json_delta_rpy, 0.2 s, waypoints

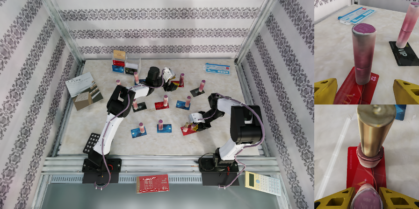R 207 -193 34, -16 62 -77, 97 26 0, 23. L 511 -105 58, 32 -90 -31, -94 -34 4, 59. Camera -174 0 957, 50 1 -87, 0 -100 -2

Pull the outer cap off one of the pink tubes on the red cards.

{"right": {"position": {"x": 0.0, "y": 0.0, "z": 0.1}, "grip": 0.00}, "left": {"position": {"x": 5.5, "y": -5.4, "z": 10.7}, "rotation": {"roll": -1.4, "pitch": -2.2, "yaw": 0.0}}}
